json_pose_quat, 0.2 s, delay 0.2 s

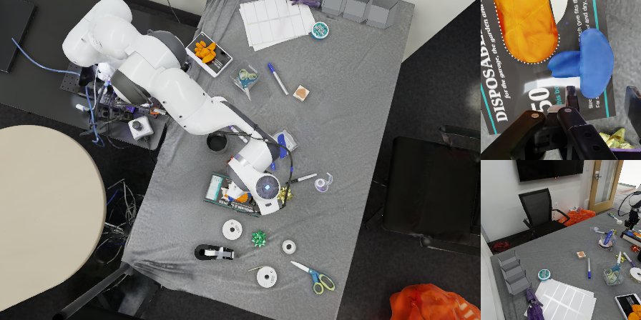R 654 -318 102, -3 1 -100, 19 98 1, 43. Camera 601 -371 1312, -4 12 -99, 96 30 0
{"arm": {"position": [0.654, -0.318, 0.102], "rotation": [0.014, -0.093, -0.996, -0.004], "gripper": 0.043}}

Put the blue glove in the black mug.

{"arm": {"position": [0.659, -0.320, 0.078], "rotation": [0.002, -0.098, -0.995, -0.002], "gripper": 0.042}}
